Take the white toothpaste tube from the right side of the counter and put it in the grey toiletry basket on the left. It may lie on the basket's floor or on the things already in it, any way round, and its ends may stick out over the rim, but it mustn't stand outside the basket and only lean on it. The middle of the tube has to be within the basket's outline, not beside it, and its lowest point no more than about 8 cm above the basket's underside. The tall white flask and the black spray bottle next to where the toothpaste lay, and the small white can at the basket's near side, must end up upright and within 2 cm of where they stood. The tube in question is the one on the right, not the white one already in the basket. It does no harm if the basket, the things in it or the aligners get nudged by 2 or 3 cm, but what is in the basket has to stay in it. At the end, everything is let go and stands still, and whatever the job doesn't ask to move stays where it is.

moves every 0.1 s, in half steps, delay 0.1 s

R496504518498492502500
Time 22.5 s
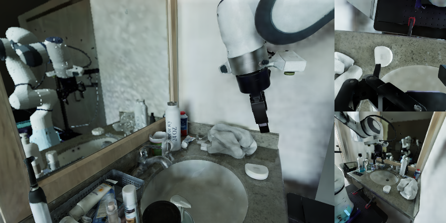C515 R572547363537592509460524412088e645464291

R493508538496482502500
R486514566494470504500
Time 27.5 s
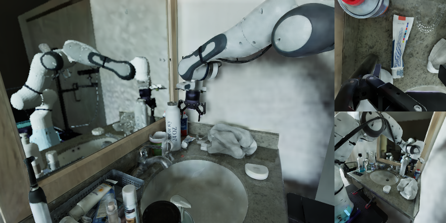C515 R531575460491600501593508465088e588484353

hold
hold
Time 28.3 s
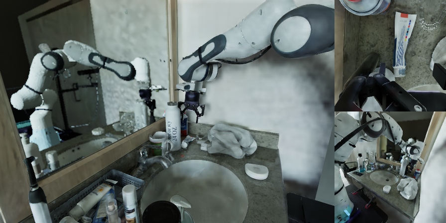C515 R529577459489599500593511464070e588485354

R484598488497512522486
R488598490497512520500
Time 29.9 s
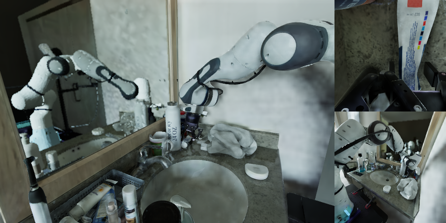C515 R525605457476597497588520457050e586492360

R504506500
R504506500
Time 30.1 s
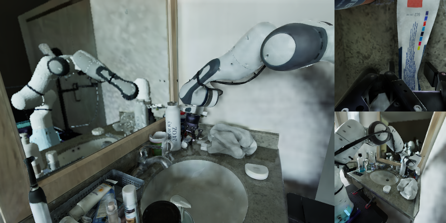C515 R525605457476597497588520457050e586492360

R504506500
R502506498
R504506496
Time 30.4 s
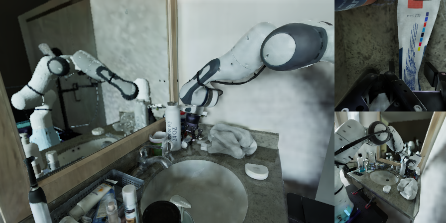C515 R525605458476597497588521457050e586492360

R504506494
R506506494
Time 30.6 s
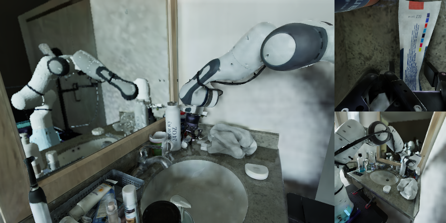C515 R525605458475597498588522457050e586492360

R506506492
R506506492
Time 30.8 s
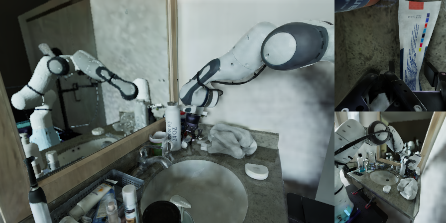C515 R525605458475597499587522457050e586492360

R506506492
R506506494
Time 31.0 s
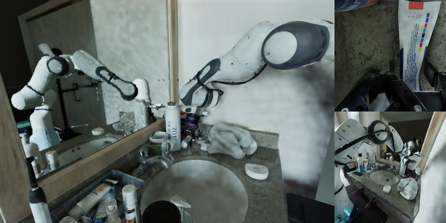C515 R525604458475597500587523457050e586492360

R506506492
R506506494
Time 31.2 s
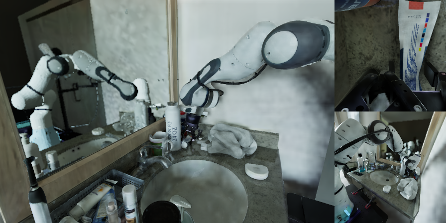C515 R525604458475597500587523457050e587491360

R506510488
R508512486
R508514486496498498492
R508514486496498498492
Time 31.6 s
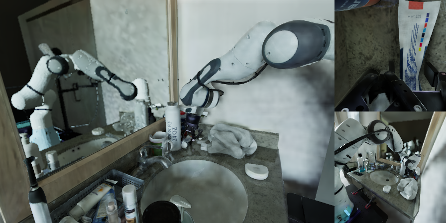C515 R525604458475597500587523457049e587491359

R506514486496500498460
R502514490496500498460
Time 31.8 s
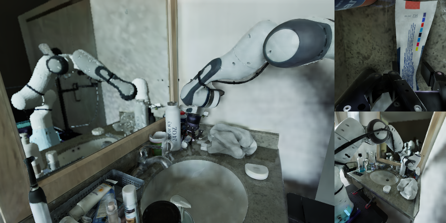C515 R526604457475597500587523457041e587491359

R500514490496500498461
R500508490496498498467
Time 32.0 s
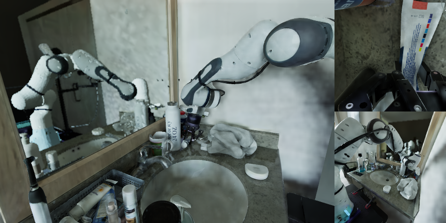C515 R526604457475597500587523457033e587490359

R498508492498498498468
R498508492498498498469
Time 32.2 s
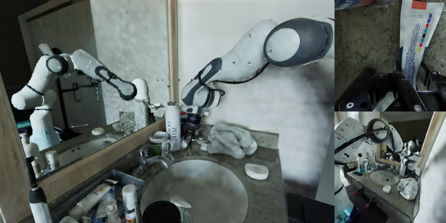C515 R526604457475597500587523457031e587490359

R498508492498498498469
R498508492
R498508492
R498508492
R498508492
R500492492
R502478492
R506450492
R508422492
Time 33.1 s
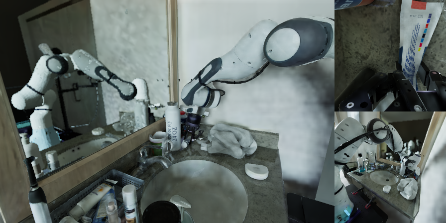C515 R526604457475597500587523457031e588490359

R514390484
R519364477
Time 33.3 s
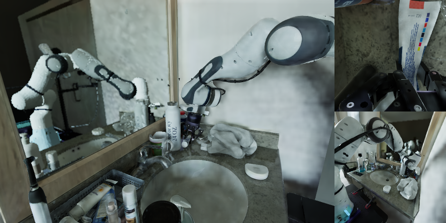C515 R526602456474597499587523457030e588489358

R529358461
R535360447498502494490
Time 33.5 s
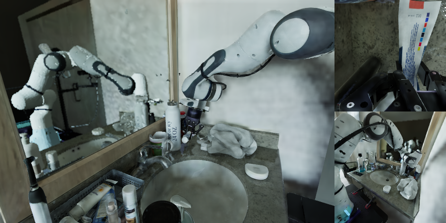C515 R526594455473596499588524459030e590485356

R540374427496506492490
R540386413496506492490
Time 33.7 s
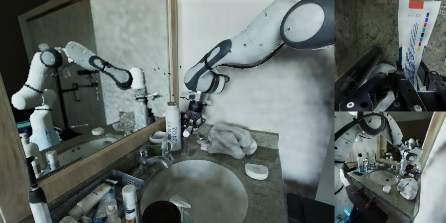C515 R528583451473596498588524459030e594479350

R539396401498506492490
R541402395498506490490
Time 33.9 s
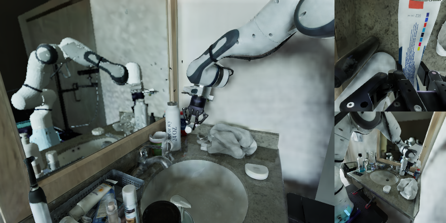C515 R530577445474596498588523459030e598474345

R541406397498508490490
R541408399498508492490
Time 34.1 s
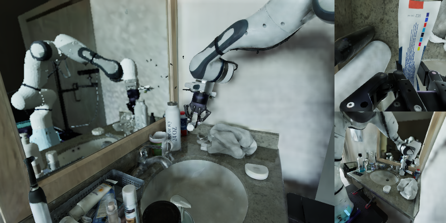C515 R532572438475597497588522458030e601470339

R538418417500508492490
R534430435500508494490
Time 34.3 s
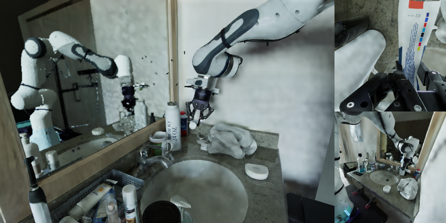C515 R533568433475597497588521458030e604467335

R529448459500506494490
R521462479500506494490
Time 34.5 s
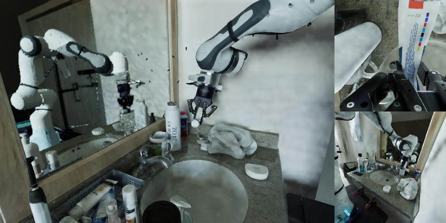C515 R535565428475597497588521458030e608465331

R516472494500506494490
R512476502500506494490
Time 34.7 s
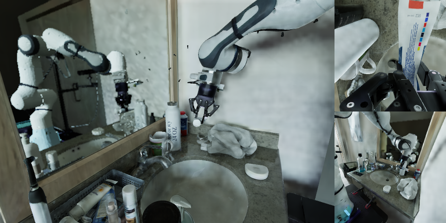C515 R536564425475597497588521458030e610464329

R510474506500506494490
R508472506500506494490
